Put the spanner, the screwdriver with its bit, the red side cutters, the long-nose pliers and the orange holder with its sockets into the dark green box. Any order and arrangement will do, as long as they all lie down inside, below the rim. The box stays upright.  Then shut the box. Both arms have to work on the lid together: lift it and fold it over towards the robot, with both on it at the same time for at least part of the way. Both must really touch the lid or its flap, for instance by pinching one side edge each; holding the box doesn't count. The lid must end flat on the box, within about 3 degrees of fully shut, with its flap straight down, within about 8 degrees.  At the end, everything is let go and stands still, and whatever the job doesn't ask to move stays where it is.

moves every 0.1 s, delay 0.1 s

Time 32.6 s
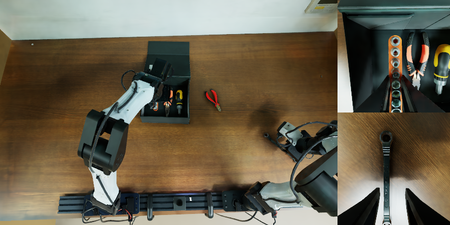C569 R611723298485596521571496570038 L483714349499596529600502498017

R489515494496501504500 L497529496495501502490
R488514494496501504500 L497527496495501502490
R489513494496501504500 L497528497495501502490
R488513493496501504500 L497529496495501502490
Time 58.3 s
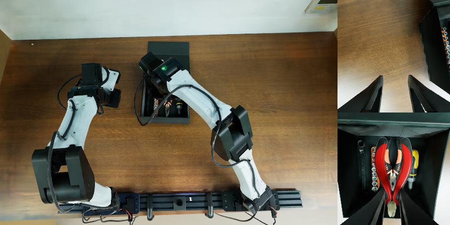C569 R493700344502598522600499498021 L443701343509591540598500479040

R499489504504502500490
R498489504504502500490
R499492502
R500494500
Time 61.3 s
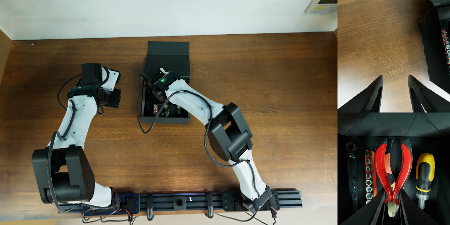C569 R492716347500596528600501496021 L443701343509591540598500479040

R506523494497498497490
R506521495497499497490
R506519495496499497490
R506518495496499497490
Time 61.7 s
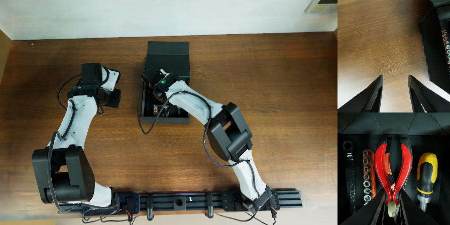C569 R492717346500596528600501496021 L443701343509591540598500479040

R505518495497499497490
R505517495497499497490
R505517495496499497490
R505516495497499497490
R504514496497499498490
R503509497
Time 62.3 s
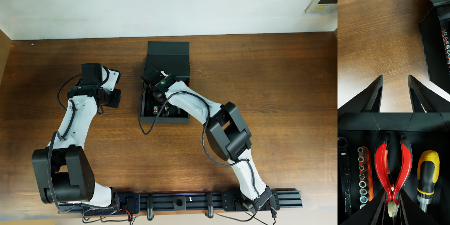C569 R493720345502596526600499497021 L443701343509591540598500479040

R501503500
hold
hold
hold
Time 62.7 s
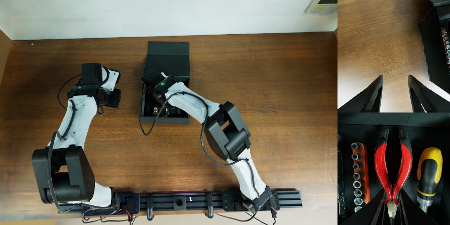C569 R493721345502597526600498498021 L443701343509591540598500479040

R499500499500500500514
R499500499500500500513
R500500500500500500511
hold
hold
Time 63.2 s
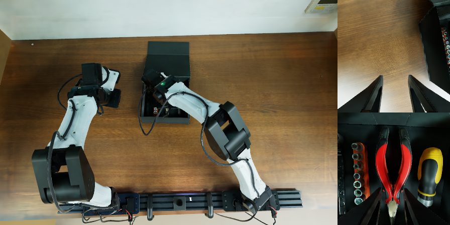C569 R493721345502597526600498498033 L443701343509591540598500479040

hold
R498488502 L500500500499498496500
R496477505 L500500500498497493500
R493462508 L501500500496495489500
R490452511503500503500 L501499501496493486500
R491450510503500503500 L502498505496492485500
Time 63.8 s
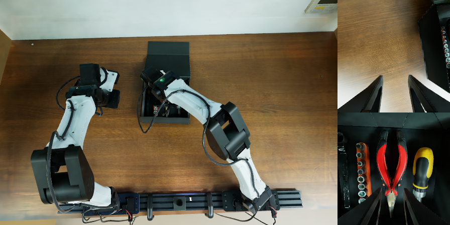C569 R493715345504597524600497498033 L443701342512592538598495481040

R497450510502502506500 L503499507496491483500
R501449512503503510500 L504500507495491482500
R504454510502504510500 L504500507495491482500
R511455514502507516500 L506501510495490480500
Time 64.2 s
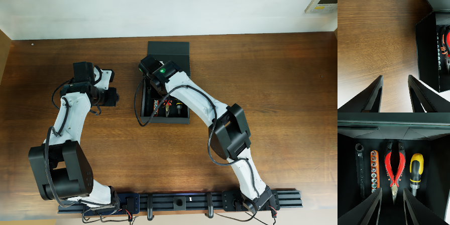C569 R493705347502597523600499496033 L443701342522591536598480490040

R512453519504510522500 L507501514494489478500
R516459519503512526500 L509503518493488476500
R520470514501512525500 L510504522493488475500
R518480511498512525500 L513505526493487475500
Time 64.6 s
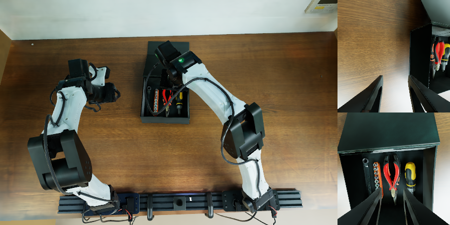C569 R499697354486596526597518486033 L444702346535587533593462502040

R515485510497511525500 L514505529493487474500
R513483512498511526500 L515506533492487474500
R513480513498511526500 L514506536493487474500
R513478513498511527500 L514506536493487474500
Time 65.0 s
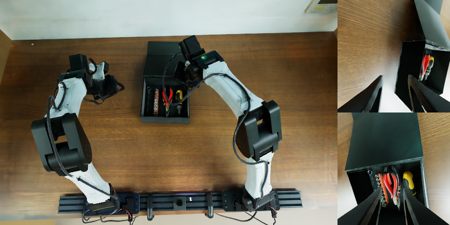C569 R507698361468591528588539473033 L448705354550580533581443516040

R512477513499511527500 L514506535492486473500
R512479512498511527500 L514506535491487473500
R512479512498511527500 L515506534491487473500
R512482512498511527500 L515506534491487473500
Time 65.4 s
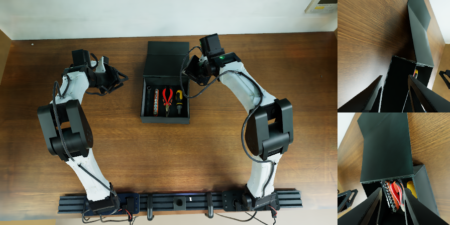C569 R513698368451581533572559462033 L452707366562569536563428529040

R513484512497511527500 L516507532490488473500
R513490512497510527500 L516507532488488472500
R513496512497510527500 L516508531488488472500
R513509510495510526505 L518509529487489473500
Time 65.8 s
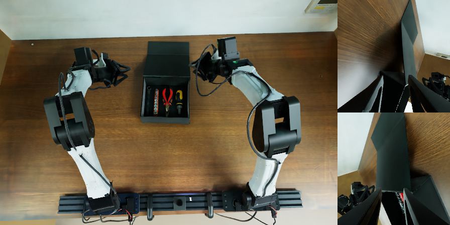C569 R520697376437565543549575456033 L454709378571555543541417539040

R513523508492509525505 L520509526486491473500
R508526503490506519500 L518508518487494478500
R508533502488506518500 L524512513489497484500
R509530507492506520500 L530516514492499490500
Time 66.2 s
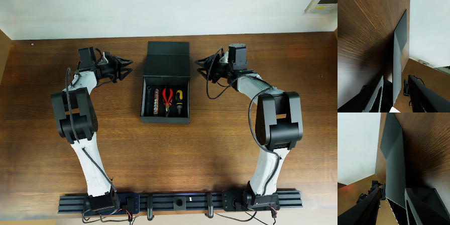C569 R525703381430551550527584453037 L457711387576543548519414547040

R509526506493506518500 L530516513494501493500
R497527505490503512500 L532520513494501495500
R484519507492501508500 L528521514495500497500
R478509512496500505500 L525521514496500498500
